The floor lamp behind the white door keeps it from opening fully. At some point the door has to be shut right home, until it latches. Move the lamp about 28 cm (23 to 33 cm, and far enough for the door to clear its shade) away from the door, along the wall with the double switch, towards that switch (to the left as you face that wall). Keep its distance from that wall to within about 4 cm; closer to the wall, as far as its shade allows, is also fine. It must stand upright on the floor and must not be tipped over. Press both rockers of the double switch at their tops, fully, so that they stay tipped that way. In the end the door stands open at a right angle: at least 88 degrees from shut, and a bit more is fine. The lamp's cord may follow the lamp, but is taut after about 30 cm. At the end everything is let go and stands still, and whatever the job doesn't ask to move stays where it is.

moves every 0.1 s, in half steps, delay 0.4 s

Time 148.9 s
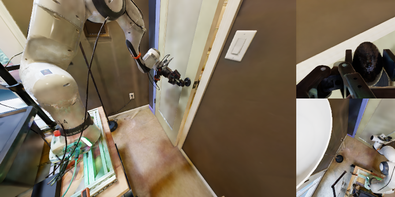C536 R561582407572543445487585550037e455478370

R312508501556528509490
R317506510557526508490
R324506517555526505490
R333506521552524505490
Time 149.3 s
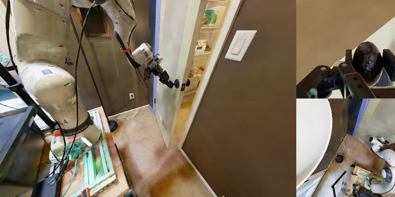C536 R538582403560557444494573568037e447468363

R345506526544522504490
R354504529538520503490
R368504531528518503490
R380504532522516503490
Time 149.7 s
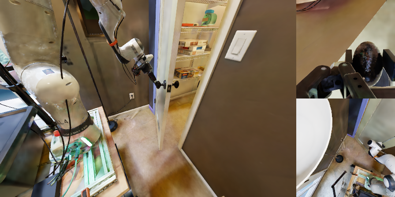C536 R515582403552570450506555583037e438460354

R392504532515514503490
R402502532511512504490
R410502531507510505490
R416502529505510506490
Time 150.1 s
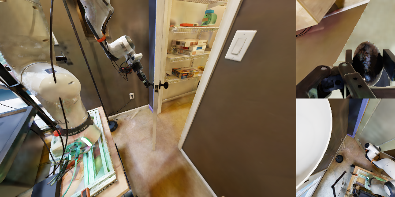C536 R497582406547576455518541589037e431456349

R432502524503508508490
R447502520501504507490
R466502515499502506490
R479502509
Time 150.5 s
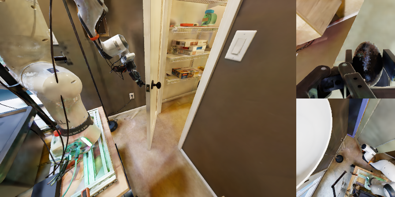C536 R484582409545578455526536589037e428456349

R485502507499500506490
R488502507499500506490
R488502507499500506490
R488502507499500506490
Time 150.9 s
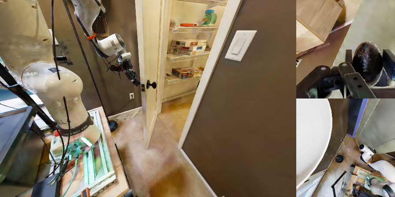C536 R478582411543578455529535589037e427456350

R489502506499498506490
R491502505
R495502504
hold
hold
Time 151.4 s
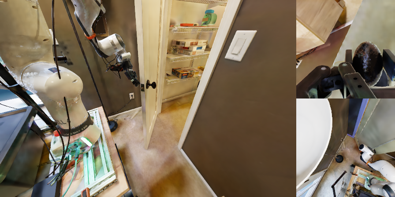C536 R477582411542579455529535589037e427456350

hold
hold
hold
hold
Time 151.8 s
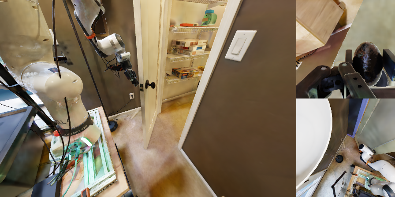C536 R476582412541579455529536589037e427456350

hold
hold
hold
hold
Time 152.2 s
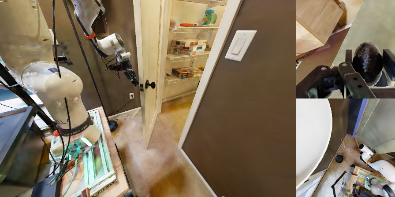C536 R476582412541579454528537589037e427456350

R501502502500500500522
R501502502502500499522
R501502502502500499522
R502500496500502500516
R503498488499504498508
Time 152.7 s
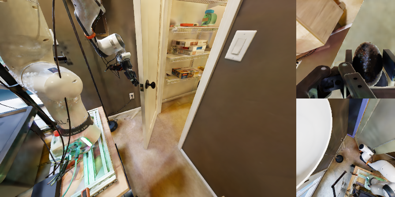C536 R476582412541579454527537589037e427456350

R503498485
R502496486
R500496487
R498496488
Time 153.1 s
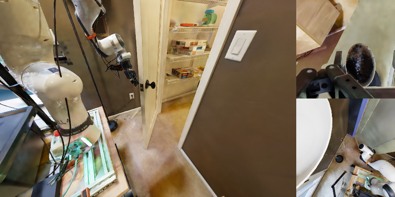C536 R476583414541580456526536590059e428456351

R497496487
R497496490
R497496490
R491480502499502498508
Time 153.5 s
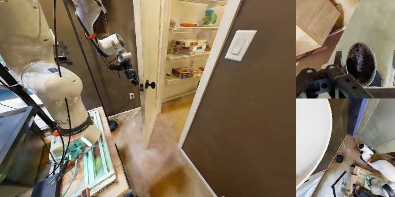C536 R476583413541580456527536589059e428456351

R483464514499500498508
R468432521501496502521
R453404525505490506515
R454394488508478517515
R463392447513464526506
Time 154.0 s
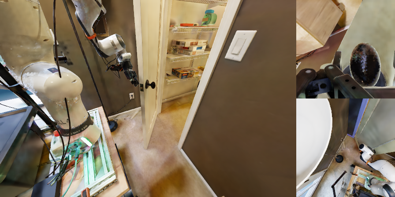C536 R476583412541579455528537589064e427456350

R476402402516454533500
R482410371521448537500
R486418360527444537500
R485424359530442538500
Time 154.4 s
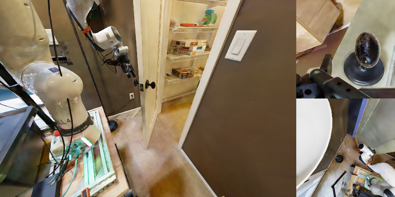C536 R472572414540581458523536591084e423453342

R485428372533440538500
R486434386534440539500
R499442412534440539500
R511446427531440539500
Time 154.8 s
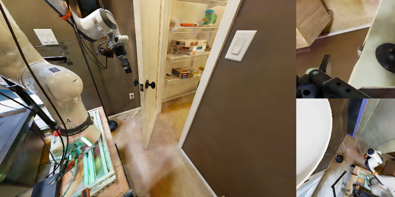C536 R471558397533589470497533594085e412452314

R532452454528440539500
R548458474525440538500
R564460490524440540500
R578456499521442539500
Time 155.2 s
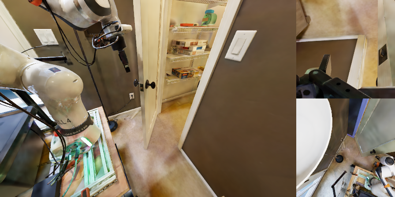C536 R474547377519598492464515592085e403463281

R588452502518442539500
R597452502517444538500
R600454507516444536500
R603454510516446536500
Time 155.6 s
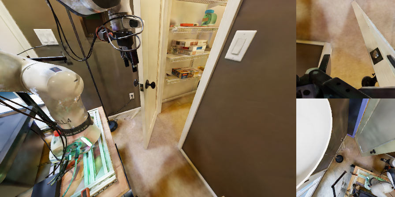C536 R480543372503600507442496581085e406469272

R599464534513450533500
R595472555511452530500
R583490595509458524500
R574502625505462519500
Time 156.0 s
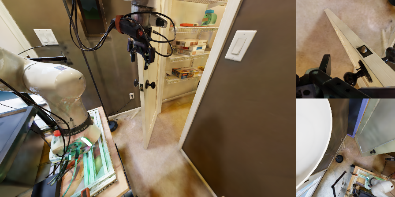C536 R491538370481597517425474561085e419467274

R564512641502468512500e565438739
R557516633498474507500e535448746
R553506599495482497500
R549496571494486492500
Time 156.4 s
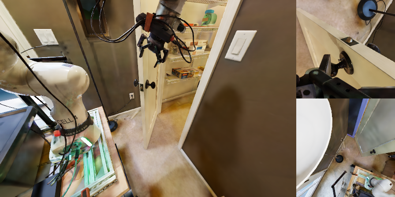C536 R500536380457588521420453537085e437461290

R541486554497490490500
R535480534499492493500
R528478519503496495500
R523478507
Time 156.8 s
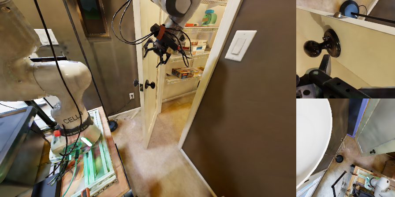C536 R504541397449585516420447528085e447457312

R521480504
R517480505
R515480506
R513482507
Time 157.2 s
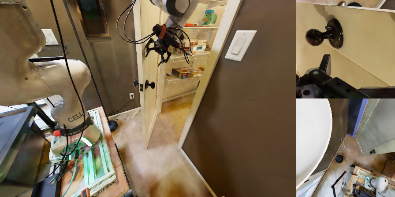C536 R506541401450586514419448527085e448456319

R509488505
R504494505
hold
hold
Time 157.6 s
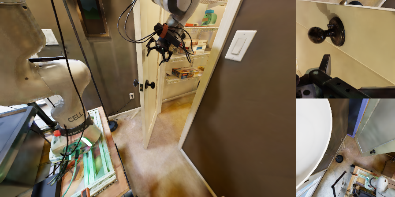C536 R507540401451586515418449526085e448456319

hold
R500502497
R500502497
hold
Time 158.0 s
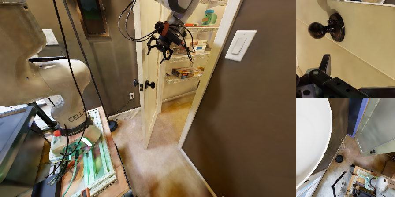C536 R508538402452586515418449525085e448456319

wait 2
R494502499
R488502502
R480502503
R471504502
R464506503497504500500
R460508501
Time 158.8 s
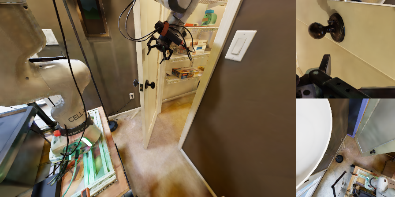C536 R508538402452586515418449525085e447456320

R453510505497506500500
R448512508499508498500
R437510514500514500500
R429506520503518498500
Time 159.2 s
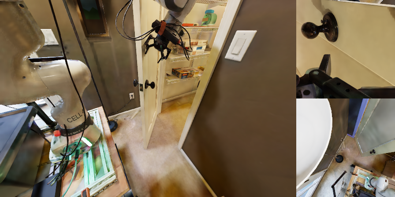C536 R504537403451586516418449526085e444455321

R415500524505520496500
R401494530506522495500
R382490538508524497500
R368488543509526495500
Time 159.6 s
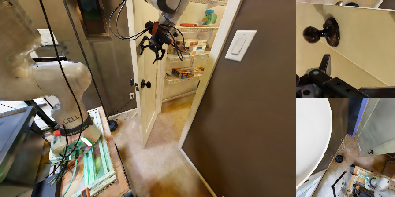C536 R495539404451586514419449530085e440454318

R359486551508528494500
R357486555508530494500
R362486558507530492500
R369486560507530492500e470512440
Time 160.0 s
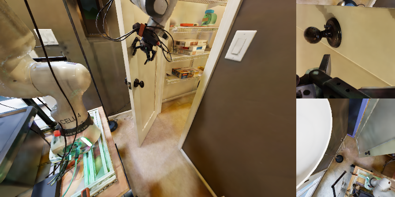C536 R483540408452586517422449537085e439454309

R380486562508530494500e471508457
R390488564509530495500
R401488566506530495500
R409488565506528495500
